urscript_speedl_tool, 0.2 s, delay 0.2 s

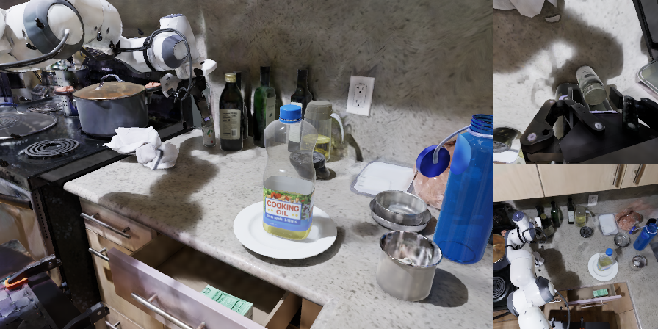R -135 372 1174, 23 96 16, -26 -9 96, 71. Camera 624, 0 42 91, 100 0 0

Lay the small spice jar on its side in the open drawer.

speedl(in_tool([0.000, 0.000, 0.000, 0.00, 0.00, 0.00]), a=5)
rq_move(52)
